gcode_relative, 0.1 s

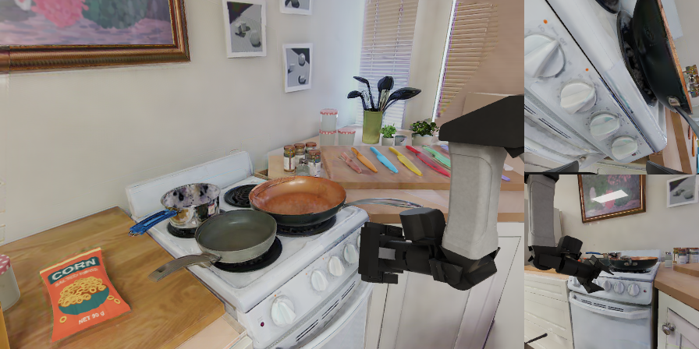R 440 -160 -5, 90 -20 -38, 25 -50 83, 74. Camera 150 441 438, 71 -62 -34, -68 -73 -7

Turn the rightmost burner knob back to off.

M2
